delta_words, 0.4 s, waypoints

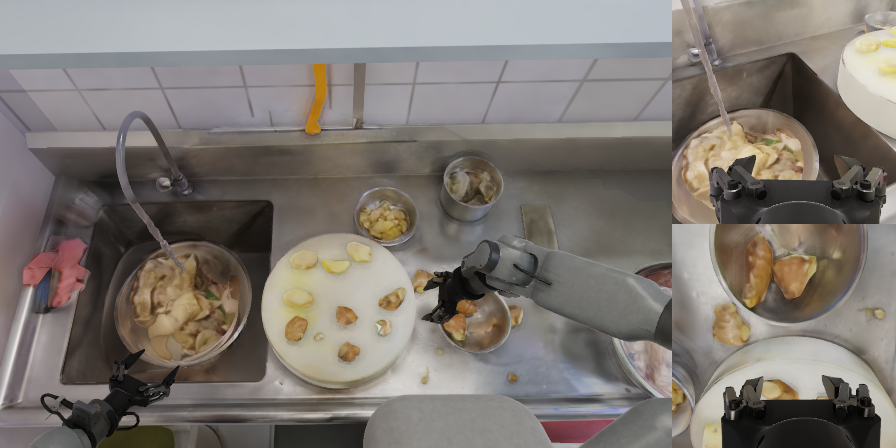R 189 1111 358, -35 93 7, -13 3 -99, 69. L -403 1120 235, 30 60 74, 92 2 -39, 89. Camera 1255, -1 89 45, 100 1 0

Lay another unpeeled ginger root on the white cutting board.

R right 121 down 21 away 30 tipnear 2 ccw 7 tipright 10 open 1
